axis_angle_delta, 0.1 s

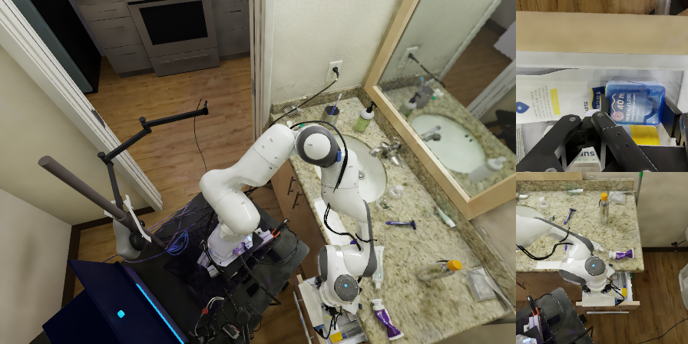R 428 49 -96, -1 1 -100, -85 53 1, 51. Camera 296 -186 996, -35 39 -85, 74 67 0

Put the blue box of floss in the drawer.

position: 0.4 -0.4 -0.2; rotation: -0.46 -0.67 0.58 1.0; gripper: 1.1
